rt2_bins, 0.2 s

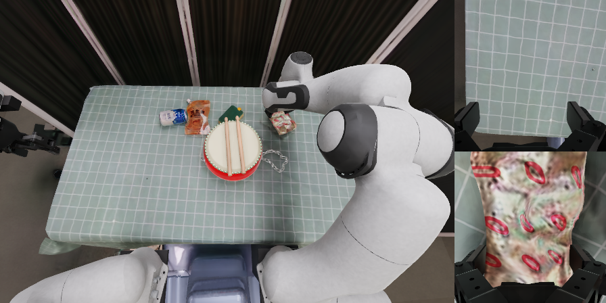R 639 -292 19, 1 0 -100, -43 90 -1, 79. L 336 480 295, 1 -1 -100, 6 -100 1, 85. Camera 120 -47 847, 36 -1 -93, -1 -100 1

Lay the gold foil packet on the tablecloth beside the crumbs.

0 127 128 128 128 128 128 138 128 128 128 128 128 128 0
